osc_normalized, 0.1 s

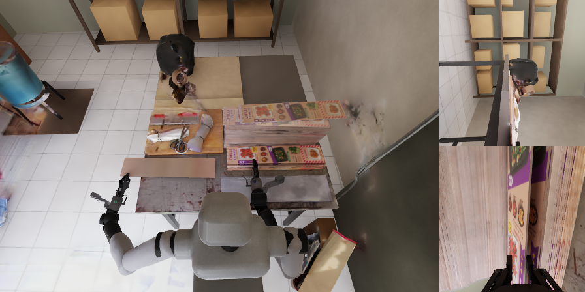R 457 -163 73, 94 -2 -35, -35 0 -94, 19. L 433 568 5, 98 -22 0, 0 0 100, 2. Camera -122 25 1222, 52 0 -86, -2 -100 -2

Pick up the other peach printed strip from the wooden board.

[-0.008, 0.004, -0.006, 0.006, 0.188, 0.002, 0.38, 0.000, 0.000, 0.000, -0.001, 0.000, 0.006, 1.00]
